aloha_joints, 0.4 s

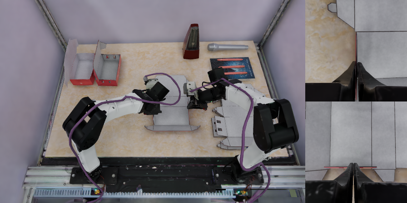R joints 15 93 57 -33 -49 -67, 293 -116 93, 2 79 -61, 100 0 4, 0. L joints -46 102 66 -28 -20 -42, 295 51 55, 50 -5 -86, -1 -100 6, 2. Camera -165 19 969, 49 3 -87, 0 -100 -4
[-0.803, 1.787, 1.148, -0.495, -0.342, -0.735, 0.02, 0.264, 1.617, 0.994, -0.569, -0.850, -1.164, 0.00]

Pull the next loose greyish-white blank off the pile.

[-0.803, 1.787, 1.148, -0.495, -0.342, -0.735, 0.00, 0.335, 1.649, 0.964, -0.462, -0.820, -1.057, 0.00]
